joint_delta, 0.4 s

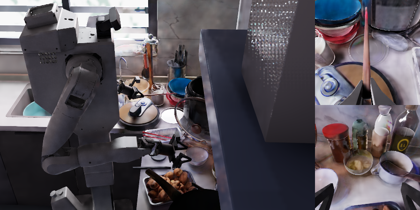R joints 30 -4 -3 126 -3 -26 0, 455 -248 215, 94 -1 -33, 0 -100 3, 89. L joints -57 51 -3 -140 47 5 -49, 284 312 207, 83 17 -53, 19 -98 -2, 9. Camera 150 -1466 1356, 11 82 -56, 99 -13 0

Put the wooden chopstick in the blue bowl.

R502500499498499503501500 L489458592508547554553494
